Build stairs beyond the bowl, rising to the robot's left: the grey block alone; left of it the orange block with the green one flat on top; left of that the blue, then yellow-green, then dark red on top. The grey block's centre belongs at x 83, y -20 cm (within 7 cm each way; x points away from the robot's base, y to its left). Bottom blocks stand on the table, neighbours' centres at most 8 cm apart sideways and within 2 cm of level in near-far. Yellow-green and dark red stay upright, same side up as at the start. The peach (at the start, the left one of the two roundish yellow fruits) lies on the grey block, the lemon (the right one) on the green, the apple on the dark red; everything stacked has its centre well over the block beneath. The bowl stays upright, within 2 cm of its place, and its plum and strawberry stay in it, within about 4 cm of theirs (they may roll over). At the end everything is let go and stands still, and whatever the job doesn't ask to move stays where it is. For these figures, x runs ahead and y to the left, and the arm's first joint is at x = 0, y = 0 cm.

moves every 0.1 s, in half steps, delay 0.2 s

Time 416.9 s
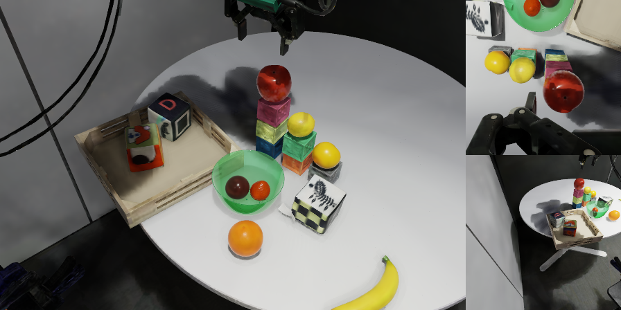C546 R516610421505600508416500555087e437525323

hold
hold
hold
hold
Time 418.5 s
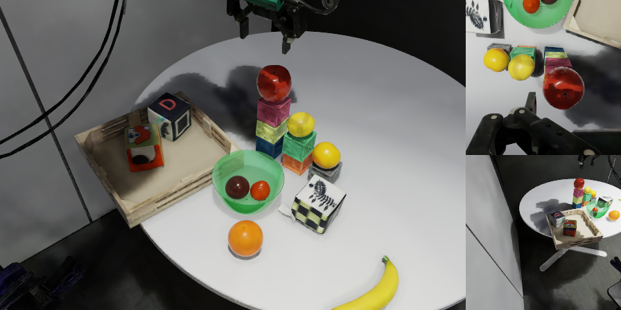C546 R517610422505600509416499555087e438527324

R498500498
R498500498
R498498498
R498498498
done
